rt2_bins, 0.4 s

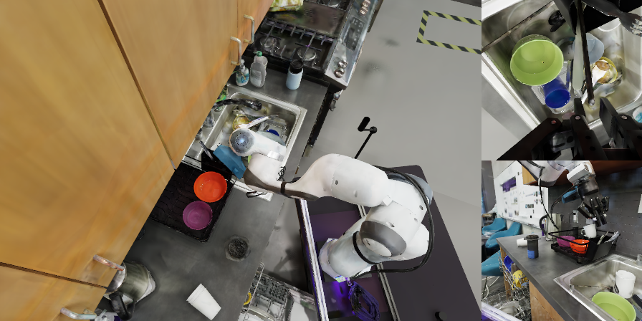R 428 341 370, 44 -9 -89, 72 63 29, 23. Camera -182 421 1445, 45 -4 -89, -10 -99 0

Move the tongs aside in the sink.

0 125 123 148 128 128 128 186
